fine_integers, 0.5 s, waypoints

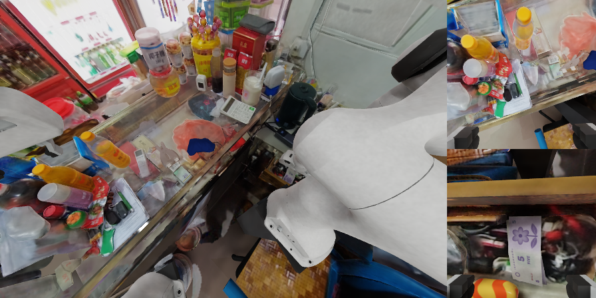R 109 -521 -195, -7 -16 -98, 91 40 -13, 78. L 325 236 362, -2 -1 -100, 1 -100 1, 78. Camera 59 -20 600, 42 -24 -88, -50 -87 0
10871,-52149,-19484,16852,26042,-2674,7787,32502,23624,36150,31357,220,-256,7800

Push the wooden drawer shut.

11069,-51802,-17684,16726,25995,-2939,7800,32504,23625,36151,31357,220,-255,7800
